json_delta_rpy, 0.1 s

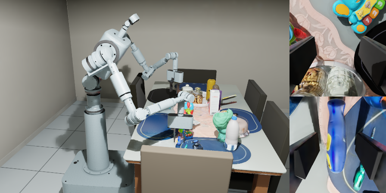R 607 -298 23, 0 0 -100, 100 -8 0, 54. L 581 303 152, 1 0 -100, -76 65 0, 62. Base. Camera 512 -1769 853, -8 94 -34, 100 9 0

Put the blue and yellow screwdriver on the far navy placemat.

{"right": {"position": {"x": -0.1, "y": 0.1, "z": -0.4}, "grip": 0.15}}
